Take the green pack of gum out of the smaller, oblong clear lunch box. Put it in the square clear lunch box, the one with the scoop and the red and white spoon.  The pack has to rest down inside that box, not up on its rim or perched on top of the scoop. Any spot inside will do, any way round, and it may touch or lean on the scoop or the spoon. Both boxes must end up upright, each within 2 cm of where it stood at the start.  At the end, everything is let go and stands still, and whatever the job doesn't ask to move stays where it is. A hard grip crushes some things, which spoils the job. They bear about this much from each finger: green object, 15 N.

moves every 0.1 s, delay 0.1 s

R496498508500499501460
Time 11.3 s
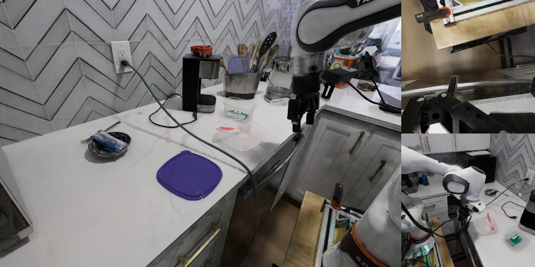C532 R585574383518596477422500438088e623478295

R493496516500498502460
R487493528501497503460
R482490538501496505461
R478489544500496505471
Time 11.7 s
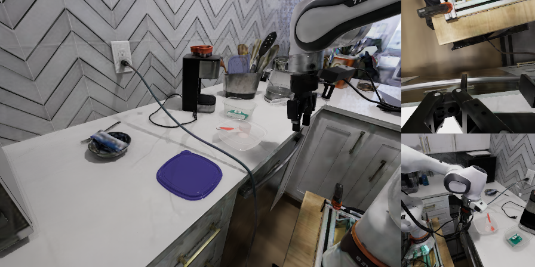C532 R583573388517596479423500436056e621477298

R477489546499496506481
R477490548499496506491
R477491549499495506500
R477492549499495506500
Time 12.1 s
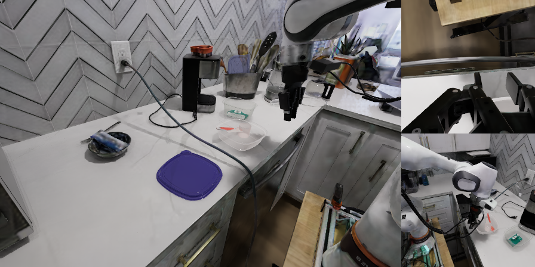C532 R577570400513597481426496433036e616475306

R476493549499495506500
R476493549499495505500
R476494550500495505500
R476495550500495505500
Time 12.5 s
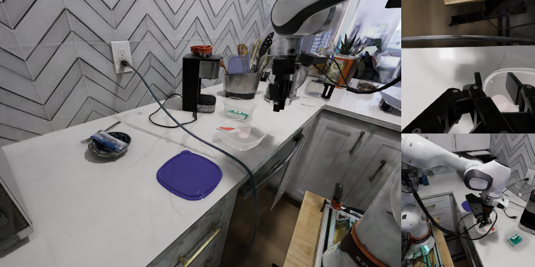C532 R571568412509598482430493429036e609475316

R476496550500495506500
R477498550500496506500
R477498551500496505500
R477499551500495505500
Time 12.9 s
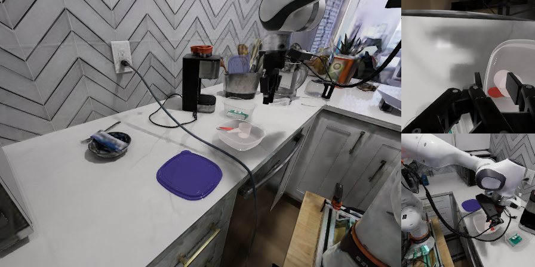C532 R565567425504598483433490426036e601476326

R477500552501495505500
R477501551500495505500
R478502551500495505500
R478503551500495505500
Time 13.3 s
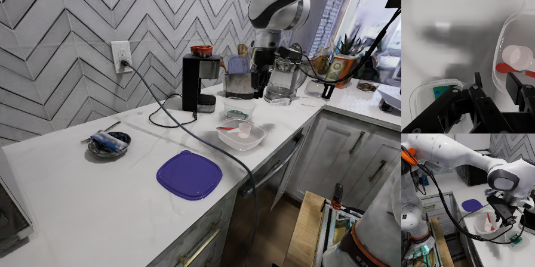C532 R558567439499599484438487423036e592479337

R479504551500495505500
R480505550500495505500
R481505547499495504500
R486503536499496503500
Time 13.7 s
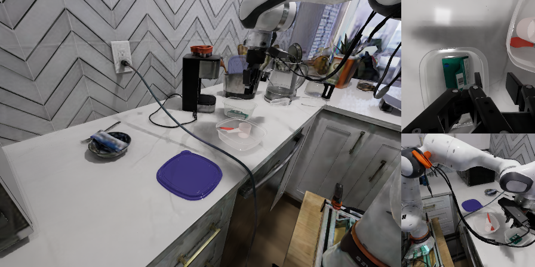C532 R552569451496599486441486421036e587484345

R487503531498496503500
R488502527498496503500
R489501525499496503500
R490501522499497503500
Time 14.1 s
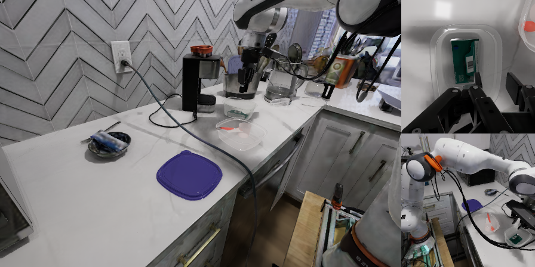C532 R550570459494599486444485419036e583488352

R491501517499498503500
R492501514498498503500
R493501512498498502500
R493501512498498502500
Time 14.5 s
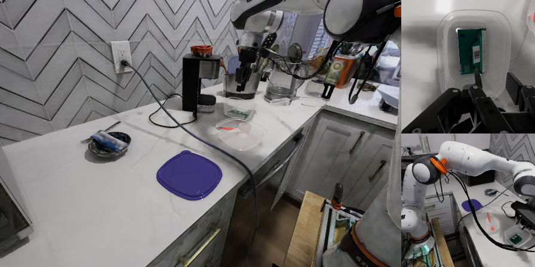C532 R548570463493599486445485418036e581491356

R493501512498498502500
R493501512499498503500
R494501510499498503500
R496501507498498502500
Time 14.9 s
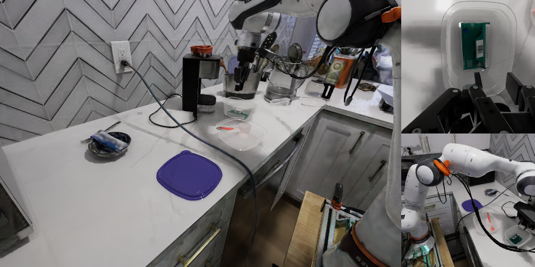C532 R546571466492599487446485417036e580493358

R497500504
R497500503
R497500502
R497500502
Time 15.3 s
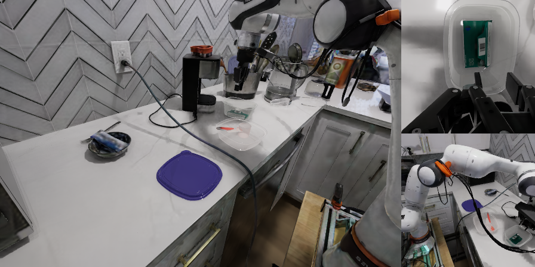C532 R546571466492599486446484417036e580495360

R498500502
hold
hold
hold
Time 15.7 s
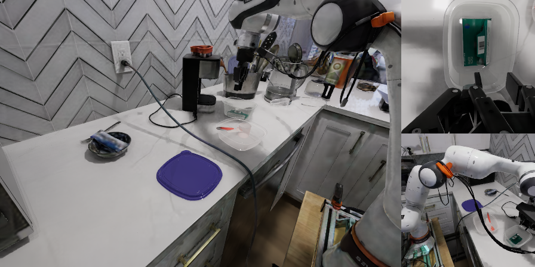C532 R546571467491598485447482417036e580496361

hold
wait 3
R502508495
R504516491501500500500
R506528486501499500500
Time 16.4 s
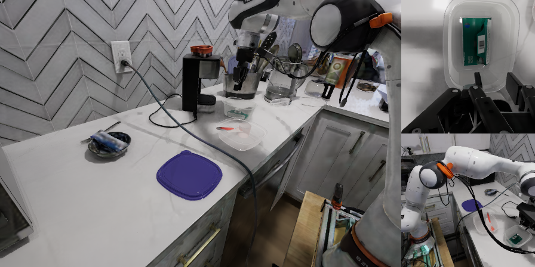C532 R546572467491598484447482417036e580496361

R507538481
R506543479502498501500
R505542479
R504530482
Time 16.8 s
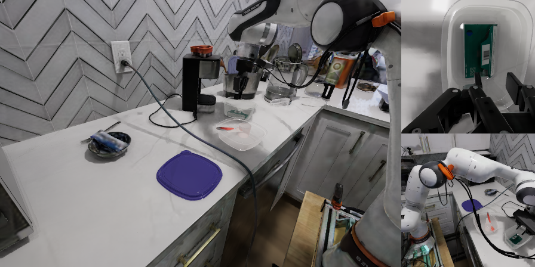C532 R547584464492598484448482416036e579495360

R503525485
R501520488
R500519490
R500513491
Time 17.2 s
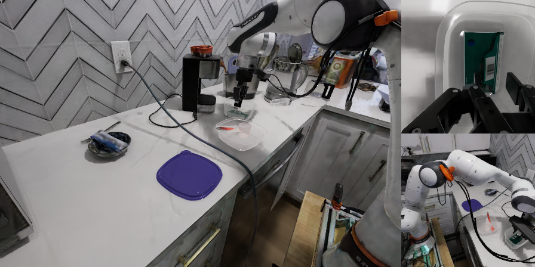C532 R548592462492598484449482416036e579495360

R500512492
R499511494
R499511494
R499508495502500501488
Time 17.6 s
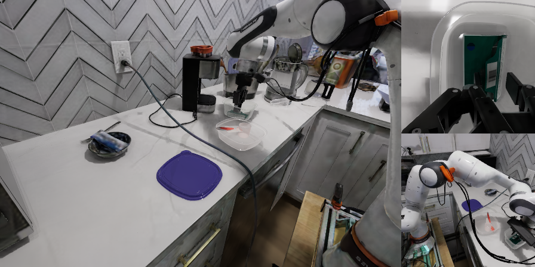C532 R548596461491598484449481416036e579495360

R500505496502500500488
R500503497502500500490
R500502497
R500502497
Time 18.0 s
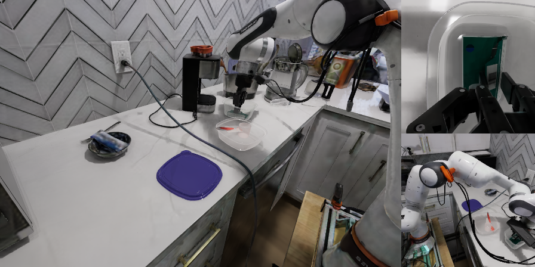C532 R548596461491598483449481416024e579495360

R500502497
R500502497
R501500496
R502498496
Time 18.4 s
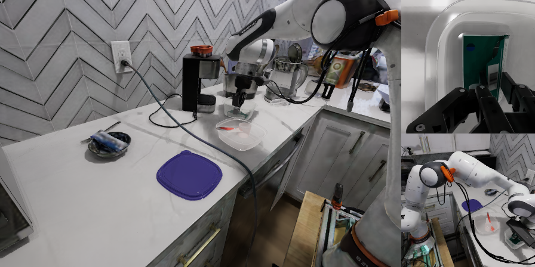C532 R547598461491598485449483416024e579495359

R502497497
R501495496496500503500
R500494495492500505500
R498493494488500507500
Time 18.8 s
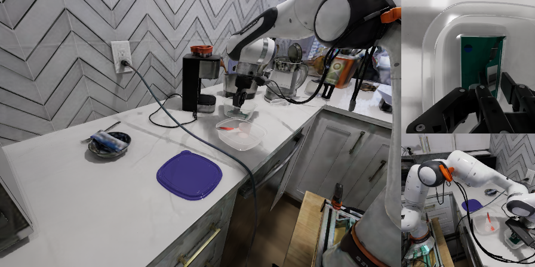C532 R547597459489598484449480416024e579494359

R498491496487500507500
R497493502490500505500
R496498506493499503500
R495502507496499502500
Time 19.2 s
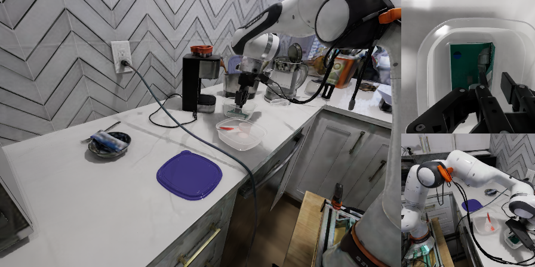C532 R548593456484595475450470419024e581494360

R494504507497499501500
R495504506497499501500
R495503507
R496502508
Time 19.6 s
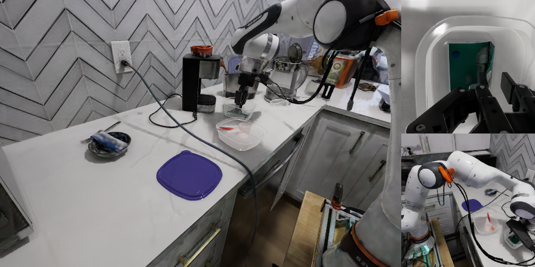C532 R547595456483595473451468419024e581496361

R497500509
R498497507
R498496504
R499496501
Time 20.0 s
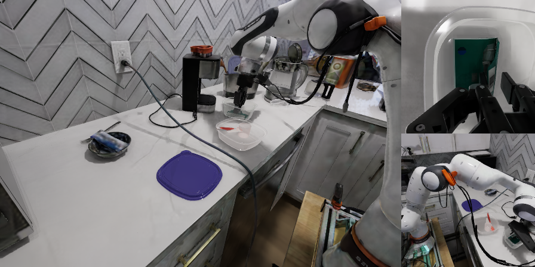C532 R547595458483594472451467419024e580498364

R499497499
R500499498
R501500497
R501500497
